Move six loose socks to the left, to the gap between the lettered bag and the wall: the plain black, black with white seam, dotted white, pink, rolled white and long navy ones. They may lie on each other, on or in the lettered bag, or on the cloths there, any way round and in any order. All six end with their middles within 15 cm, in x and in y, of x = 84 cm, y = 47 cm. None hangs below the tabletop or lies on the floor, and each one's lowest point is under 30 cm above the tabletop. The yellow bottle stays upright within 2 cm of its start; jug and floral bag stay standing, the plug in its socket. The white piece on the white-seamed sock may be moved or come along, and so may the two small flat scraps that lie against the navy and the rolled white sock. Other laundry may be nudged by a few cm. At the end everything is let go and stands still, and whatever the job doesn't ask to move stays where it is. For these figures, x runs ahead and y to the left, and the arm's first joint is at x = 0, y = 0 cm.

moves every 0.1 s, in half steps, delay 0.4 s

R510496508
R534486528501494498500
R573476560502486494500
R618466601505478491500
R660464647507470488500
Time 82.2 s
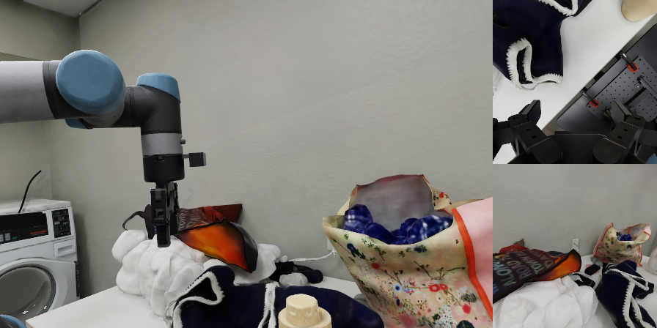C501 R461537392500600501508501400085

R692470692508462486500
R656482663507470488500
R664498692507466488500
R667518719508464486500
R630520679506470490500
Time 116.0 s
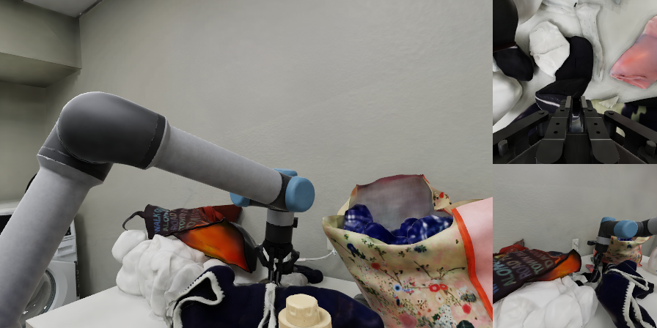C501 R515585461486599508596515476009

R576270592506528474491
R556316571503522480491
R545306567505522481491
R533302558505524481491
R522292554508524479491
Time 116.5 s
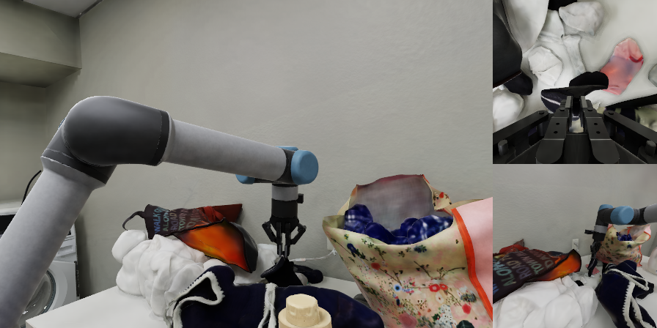C501 R524566470495599510595508469009

R512296546508524479491
R503322536509522482491
R499366525507516488491
R496414516505512491491
R496452509502506494491
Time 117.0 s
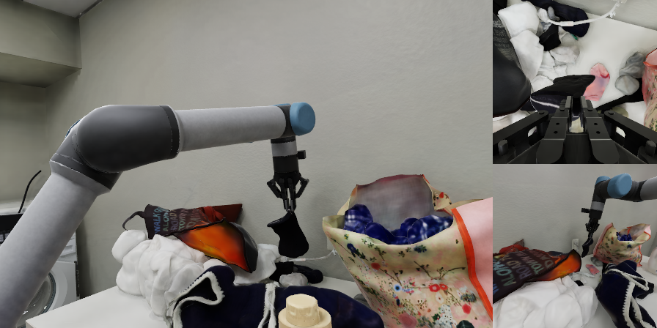C501 R531535480508599513591499458009

R498478506
R499492504
R499498504
R499502504
R499504504
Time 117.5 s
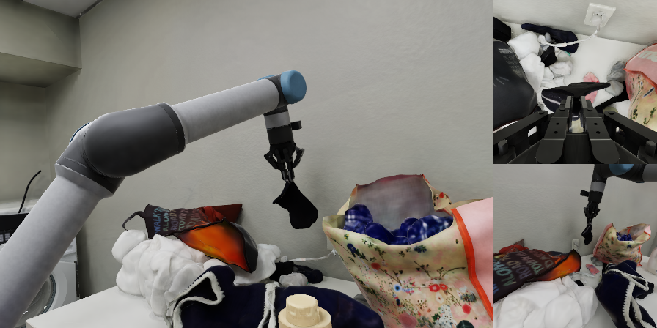C501 R531516483516597516587494450009

R499504502
hold
hold
hold
R498504523504502500491
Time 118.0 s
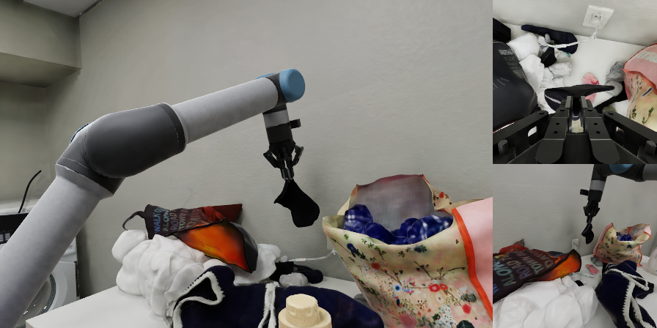C501 R531515483516597516586494450009

R485512582512504496491
R464524666526506493491
R430538754542506491491
R435532724538506491491
R400540770546506492491
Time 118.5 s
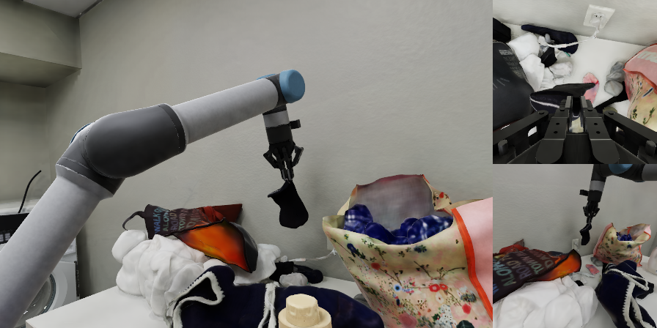C501 R531515484516597516586494450009

R418528702536504495491
R383534738544502498491
R406526678534502500491
R374530704540500502491
R358532700542500503491
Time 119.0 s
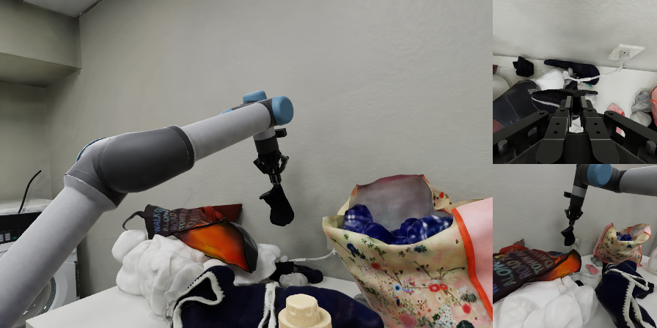C501 R523520515521592532584499446009

R368528674537500504491
R400520626526500504491
R436510578516500502491
R465504540510498502491
R484500520
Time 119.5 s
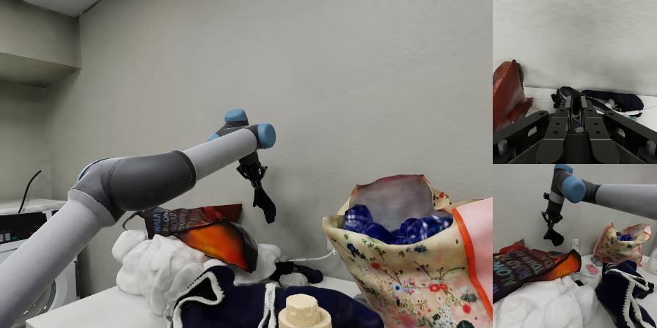C501 R506525546522584549584510446009

R492500510
R496500505
hold
hold
hold
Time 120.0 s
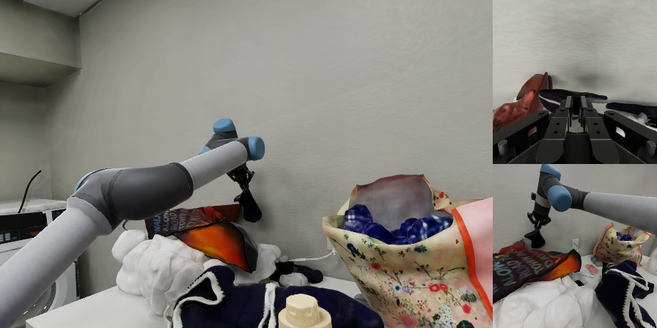C501 R496527558521580557584516448009

hold
hold
hold
R501496498
R501496498
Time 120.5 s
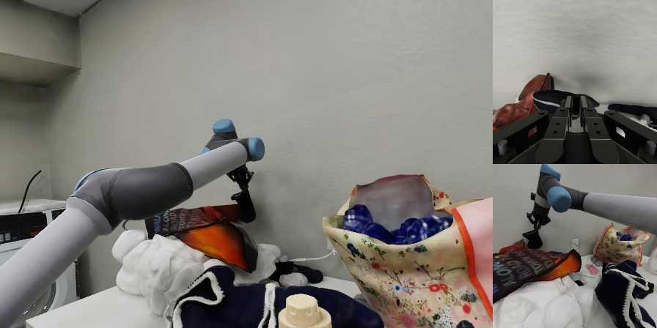C501 R496527559520579558584516449009

R501496498
R501496498
R501496498
R501496498
R501496498
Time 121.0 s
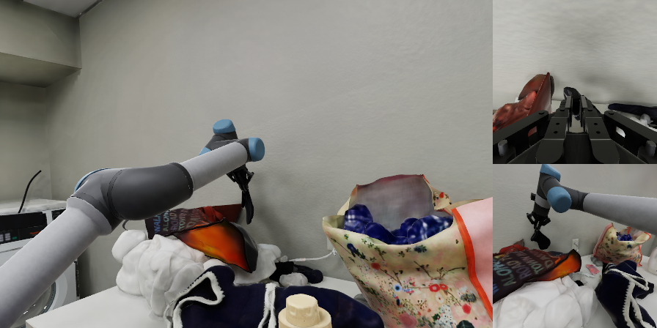C501 R496528559520579558584516448009

R501496498
R503496499
hold
hold
hold
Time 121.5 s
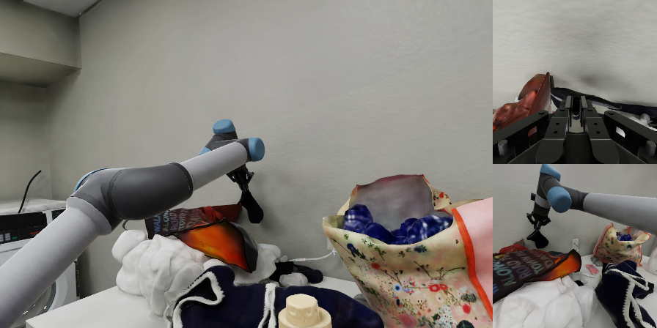C501 R496528559520579558584516448009

hold
hold
hold
hold
hold
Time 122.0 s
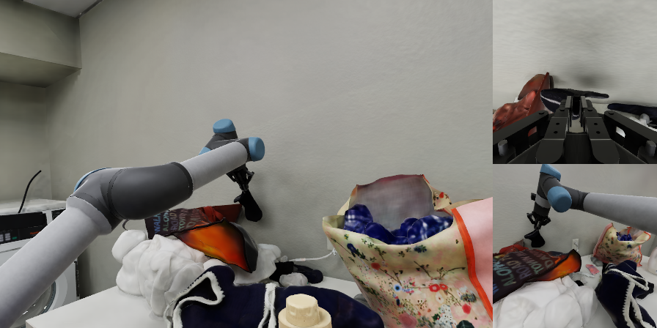C501 R496527558520579558584516448009

hold
hold
hold
hold
hold
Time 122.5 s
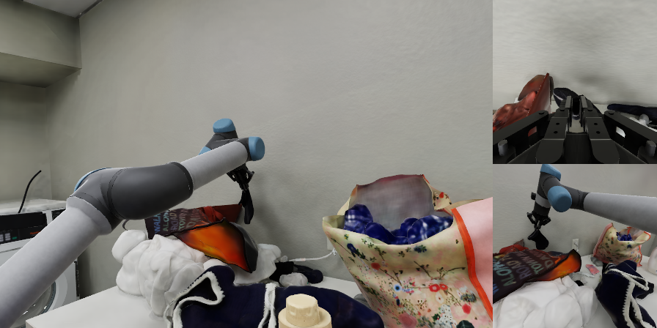C501 R496527558520579558584516448009

hold
hold
hold
hold
hold
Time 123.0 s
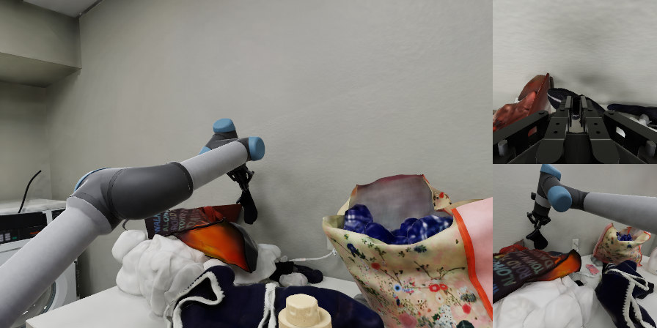C501 R496527558520579558584516448009

hold
hold
hold
hold
hold
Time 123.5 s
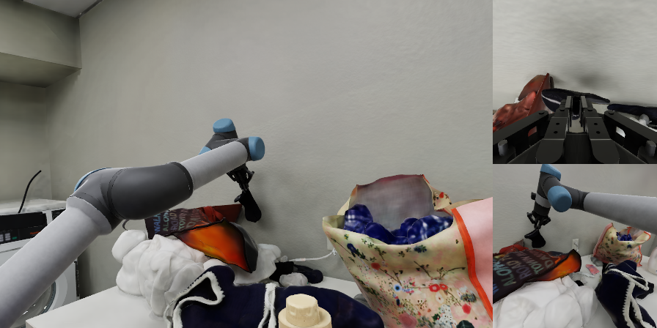C501 R496527558520579558584516448009

hold
hold
hold
hold
hold
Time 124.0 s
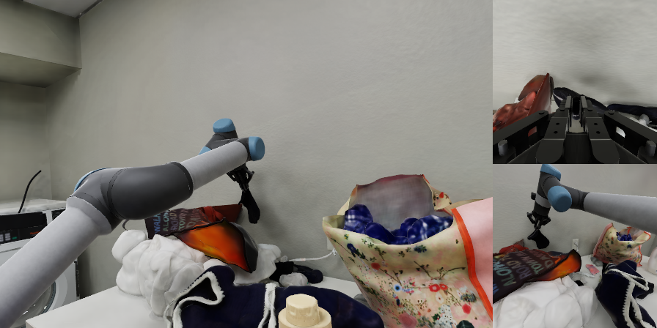C501 R496527558520579558584516448009

hold
R499562519496496509491
R496696550496486528491
R488824570495478547491
R490794560496480544491
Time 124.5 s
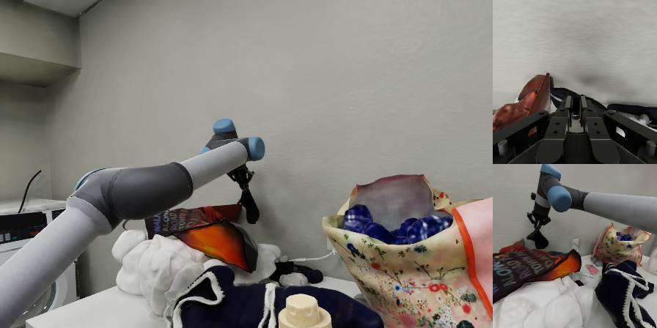C501 R496527558520579558584516448009

R490724541498486533491
R489692528499488530491
R494626517499492519491
R496584511499496513491
R498548506500498506491
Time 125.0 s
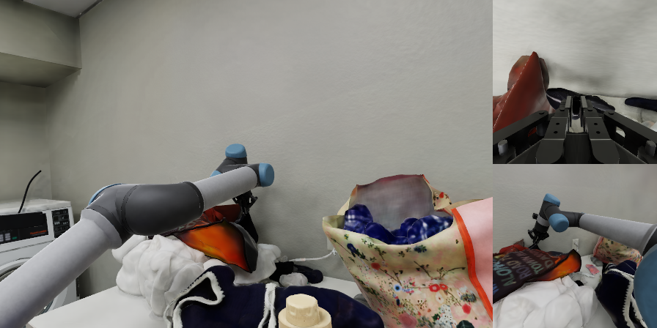C501 R495556565504582557584527454009

R501524503
R502510501
R502504501
hold
hold
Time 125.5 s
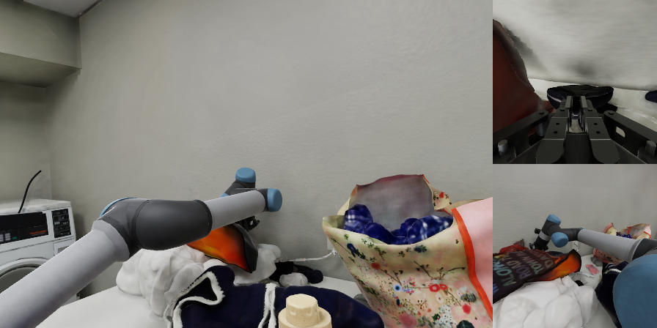C501 R493575568494583556583536457009

hold
R503492499500500500527
R500488500500500500527
R500488500500500500527
R500490500500500500527
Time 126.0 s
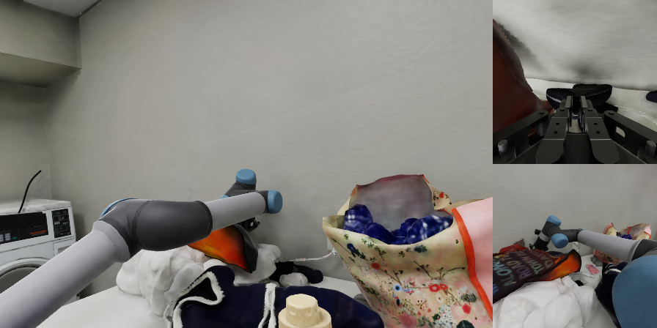C501 R494576568494582556583536457009

R500492500500500500518
R500494500
R500496500
hold
hold
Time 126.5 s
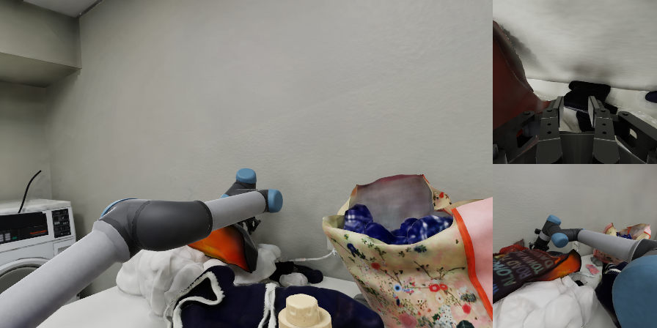C501 R494575568494582556583536457034

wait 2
R515490484496500499500
R552460437488504493500
R602418364475508486500
R645370275459512478500
R625380297464510482500
R591406342473506485500
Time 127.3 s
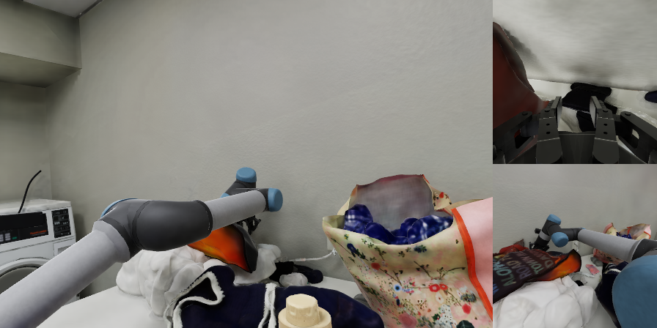C501 R494574568494583556583536456035

R590390295465506484500
R590368233457506483500
R574386265463506486500
R551410318472504489500
R541406293468502490500
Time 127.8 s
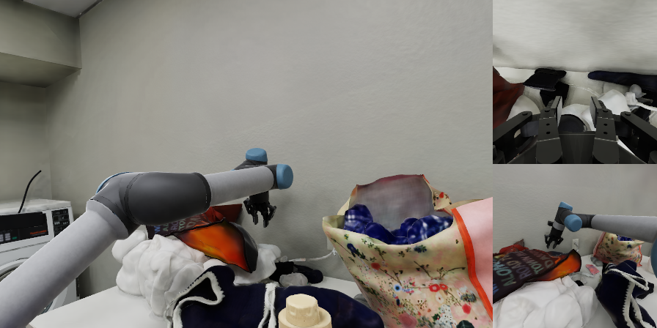C501 R511562543503591542583521448035

R532406279465502491500
R522420316471502493500
R515432339474500494500
R507452393484500498500
R502468434490500498500
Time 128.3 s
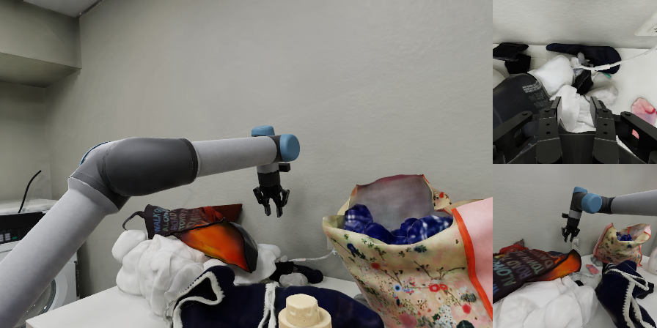C501 R522547512510596525582506443035

R499478463
R497484480
R498488489
R498490493
R498490495
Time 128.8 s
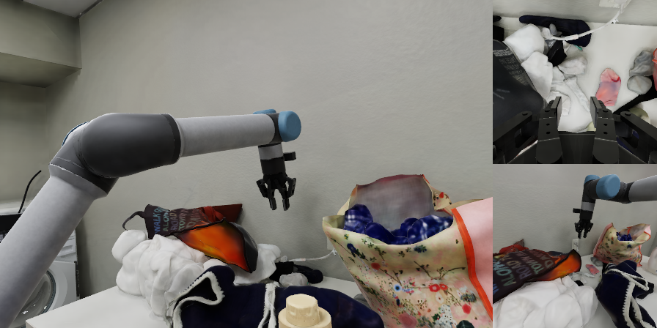C501 R524539490512599513582498443035

R499494497
R498496499
hold
hold
hold
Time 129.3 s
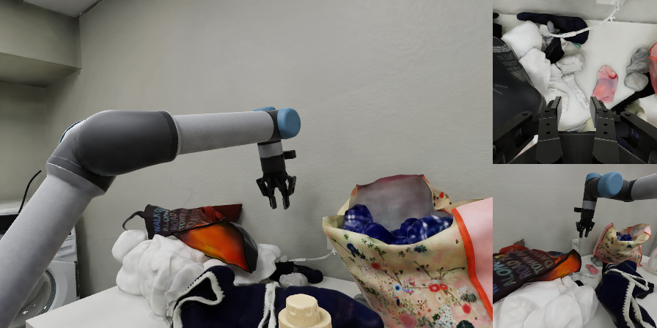C501 R524538489512599512582497443035

hold
R507512503
R523540507500504496500
R547584507497508490500
R570636508493514484500
R588684504491520479500
R600722498490524475500
R601746488490526470500
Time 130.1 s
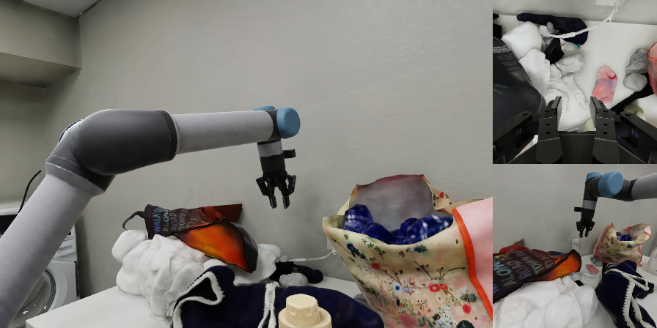C501 R525538489513598512582496442035

R576696486492522477500
R569698477492522476500
R557692468493522478500
R551690462493522478500
R542674458495520479500
